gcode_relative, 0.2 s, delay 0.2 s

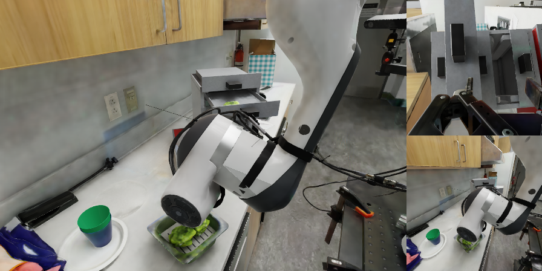R 511 30 261, 30 -95 -9, 0 10 -100, 68. Camera 241 512 545, 53 -70 -47, -80 -59 -3

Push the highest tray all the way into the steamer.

G91 G1 X15.6 Y-13.7 Z0.9 A0.2 B-0.1 C0.1 S68.4
